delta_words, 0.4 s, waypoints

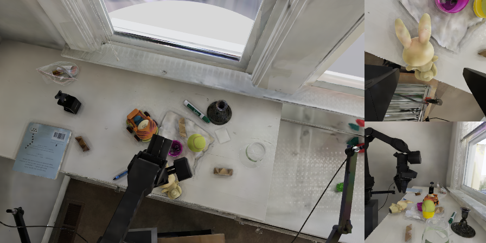R -58 960 106, 20 98 4, 94 -20 28, 79. Camera 1072, -1 96 29, 100 1 0

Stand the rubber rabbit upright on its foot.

R left 15 down 16 away 12 tipnear 13 ccw 15 tipleft 2 open 2
